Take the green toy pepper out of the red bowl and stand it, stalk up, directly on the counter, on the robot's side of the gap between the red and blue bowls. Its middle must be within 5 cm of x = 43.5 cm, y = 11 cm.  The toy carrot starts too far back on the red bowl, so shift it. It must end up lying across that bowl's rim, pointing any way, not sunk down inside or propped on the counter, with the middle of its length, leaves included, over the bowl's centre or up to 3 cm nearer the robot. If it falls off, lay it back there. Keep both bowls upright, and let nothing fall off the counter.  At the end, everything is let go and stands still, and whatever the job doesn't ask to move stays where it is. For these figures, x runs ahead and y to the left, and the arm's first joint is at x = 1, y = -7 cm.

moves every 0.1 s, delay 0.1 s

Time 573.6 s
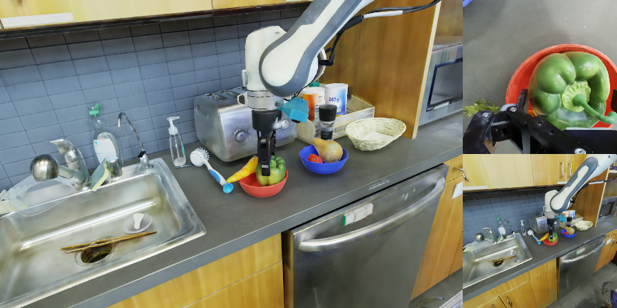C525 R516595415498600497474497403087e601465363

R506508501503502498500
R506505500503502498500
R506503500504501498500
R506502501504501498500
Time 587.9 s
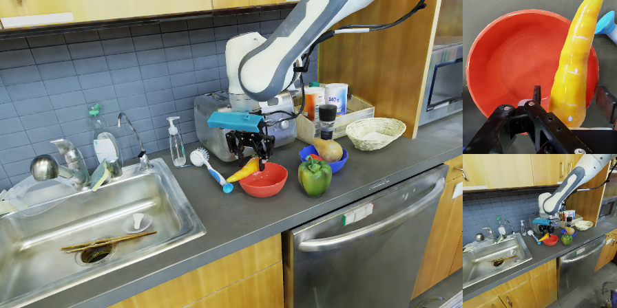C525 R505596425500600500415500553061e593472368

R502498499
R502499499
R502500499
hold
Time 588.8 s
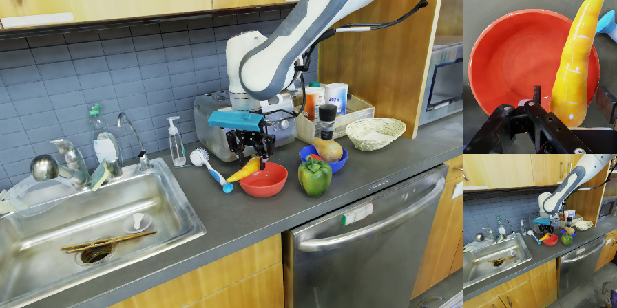C525 R505595424500600500415500553058e594472368

R500500500499500500460
R500500500499500500460
R500500500499500500461
R500500500499500500466
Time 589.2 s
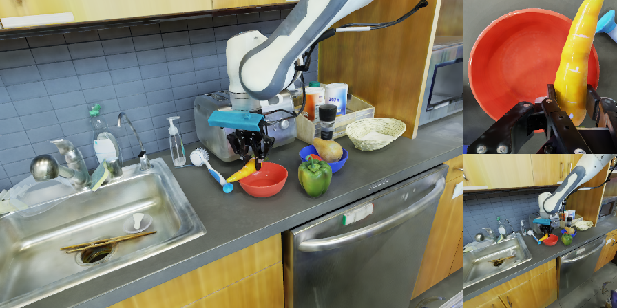C525 R505595424500600501415500553034e594472368

R500500500499500500466
R500500499499500500466
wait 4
R499491499
R499482499
R503472493501499499490
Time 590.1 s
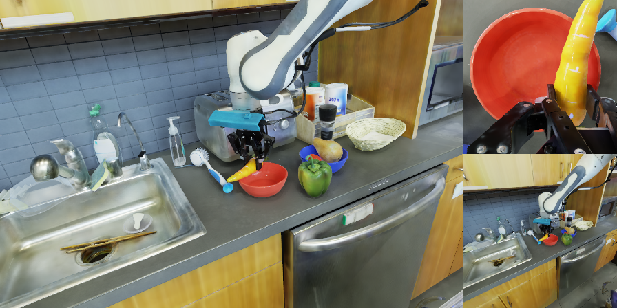C525 R506595424500600500415500553034e594471367

R507465488
R514472477503499499490
R521482470503499499490
R522493471
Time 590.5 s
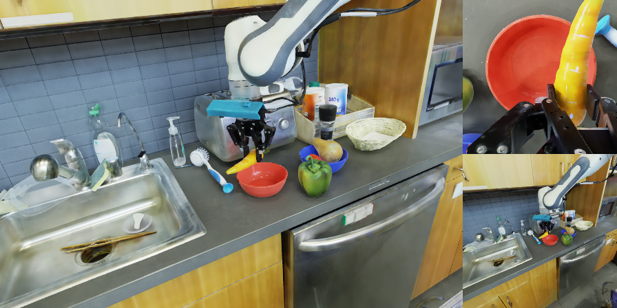C525 R507587421501600501415501552034e596468364

R520503475
R515508480503501501490
R511510484503502502490
R508510487503501502490
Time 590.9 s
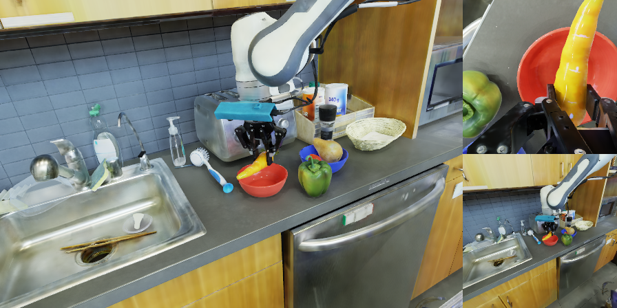C525 R514588414504600501414503552034e600464359

R504506491504501502490
R500505495504501503490
R497505498504501503490
R497507500504500503490
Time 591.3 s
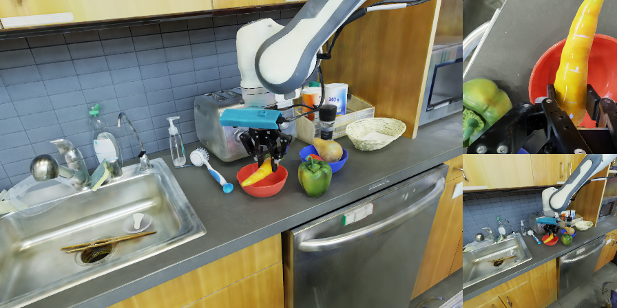C525 R515591411504600501415503552034e600463358

R497508502504500502490
R496509502504500502490
R496508503504500502490
R495507504504500502490
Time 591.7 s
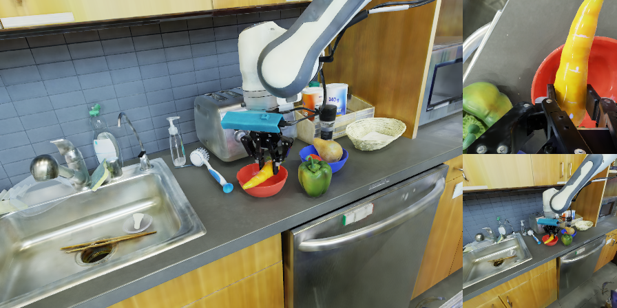C525 R516592410504600501415503552034e600463358

R494506505504500502490
R494505505504500502490
R494505505504500502490
R494505505504500502490
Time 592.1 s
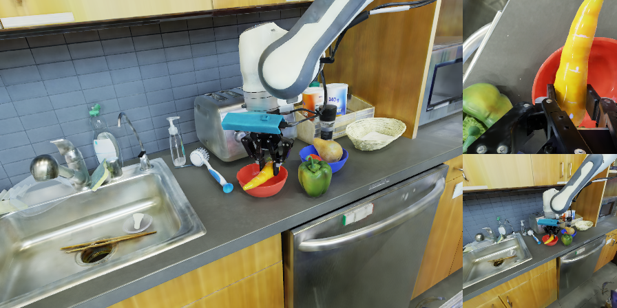C525 R516592411503600502415502552034e600463358

R495505504
R497504502
R498502501
hold
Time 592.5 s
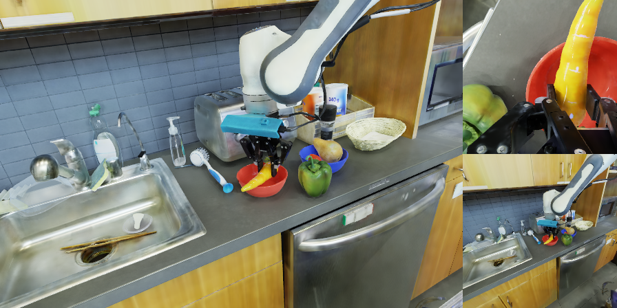C525 R514594411502600504415499552034e600463358

hold
hold
hold
R500499501500500500524
R500499501500500500524
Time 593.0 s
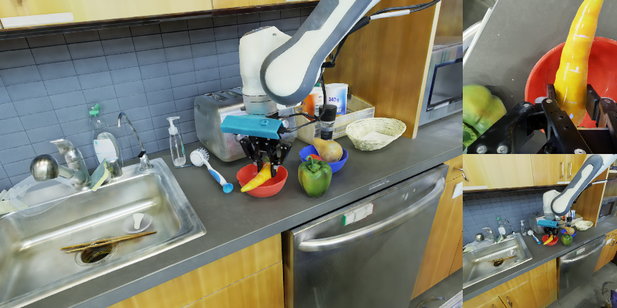C525 R514594411502600504415499552034e599464359

R500499500500500500524
R500499500500500500516
R500499500500500500508
hold
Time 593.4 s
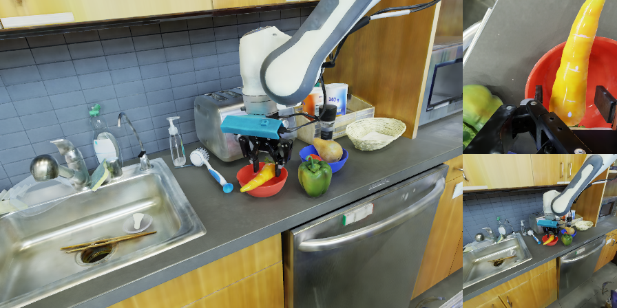C525 R514594411502600504415499552058e599464358

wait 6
R500486500
R500473500
R500452500
R502436497
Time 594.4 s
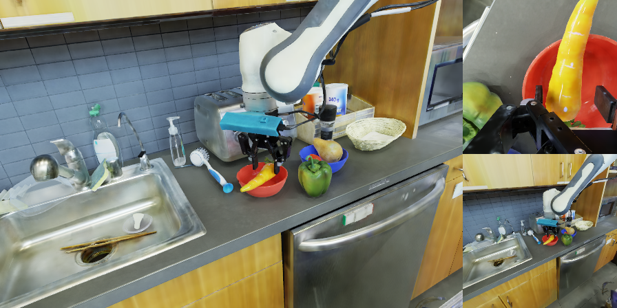C525 R514591412501600506415498552058e600463357

R503435495497500499500
R504440493497499499500
R505462493496499499500
R505482493496498499500
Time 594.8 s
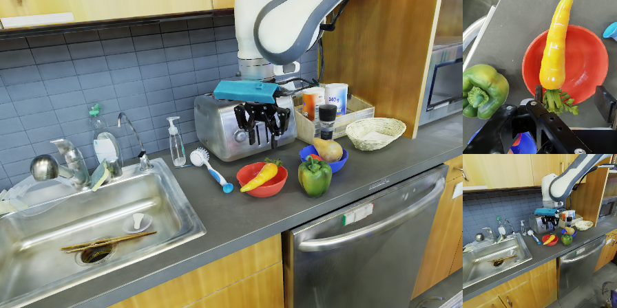C525 R513571413501600508416496554058e605458350

R505496493495498499500
R504502494495498499500
R503503494495499499500
R503503494495499499500
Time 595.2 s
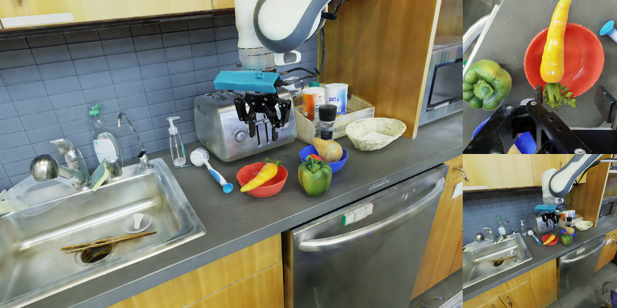C525 R514569413501600507415497553058e607457349

R501502495496499499500
R500502497
R499501499
R498501500
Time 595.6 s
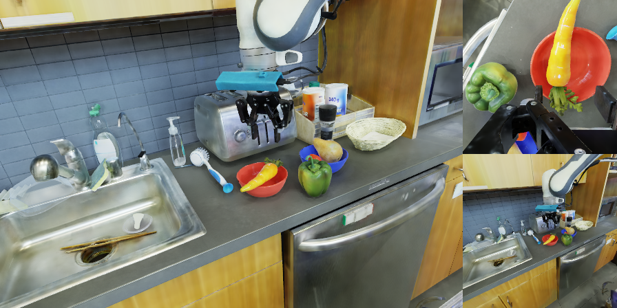C525 R515570411502600504415500553058e607457349

R498500501
R498500502
R498500502
hold
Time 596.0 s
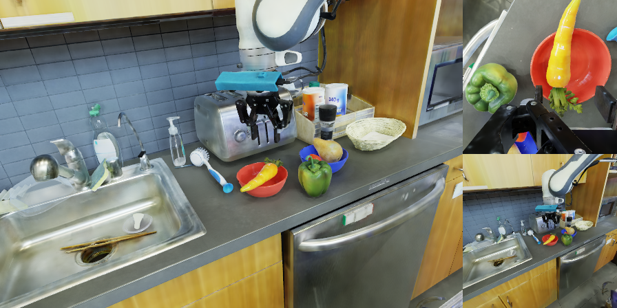C525 R515570411502600504415500553058e607457349

hold
hold
hold
hold
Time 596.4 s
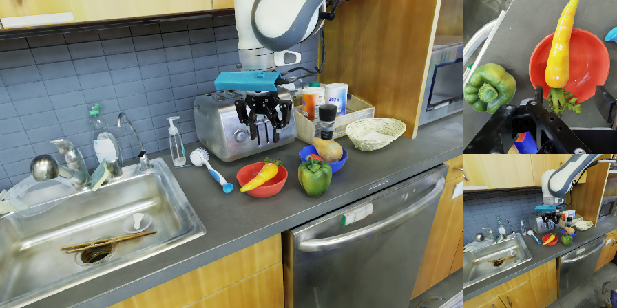C525 R514570412502600504415500553058e606458350

hold
hold
hold
hold
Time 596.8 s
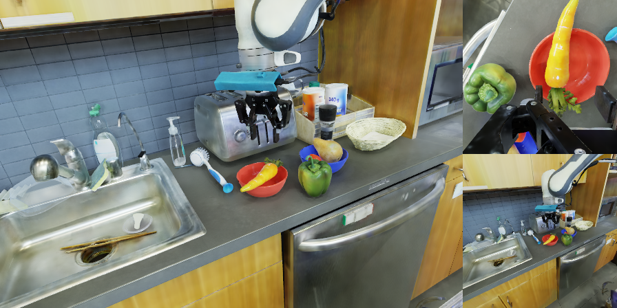C525 R514570412502600504415500553058e606458350

hold
hold
hold
hold
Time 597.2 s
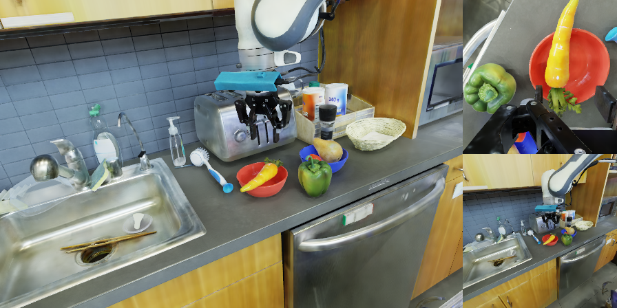C525 R514570412502600504415500553058e606458350

hold
hold
hold
hold
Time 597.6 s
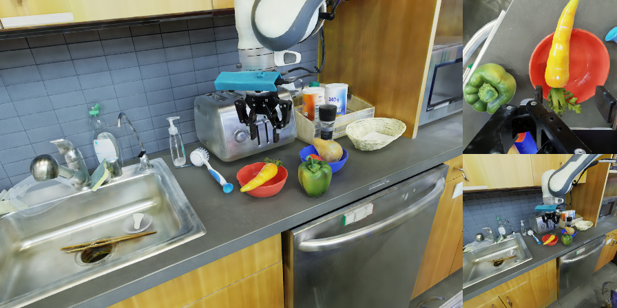C525 R514570412502600504415500553058e606458350

done
